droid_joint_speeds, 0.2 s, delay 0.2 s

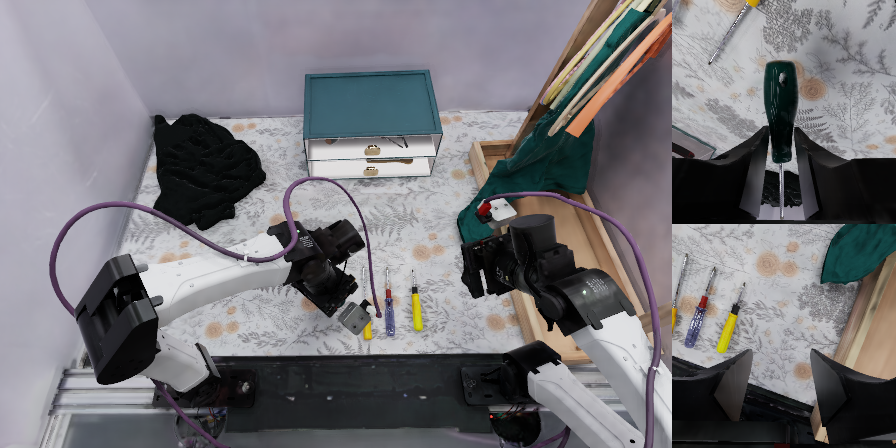R joints 19 39 40 -48 -1 0, 186 -236 151, 63 24 -74, 35 -94 0, 63. L joints -57 88 62 -53 2 77, 188 74 96, 8 -18 -98, -72 67 -19, 25. Camera -129 20 853, 52 2 -85, 0 -100 -3

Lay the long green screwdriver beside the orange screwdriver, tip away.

[0.00, 0.00, 0.00, 0.01, 0.00, 0.00, 0.25, -0.29, 0.23, 0.22, -0.24, 0.07, 0.76, 1.00]
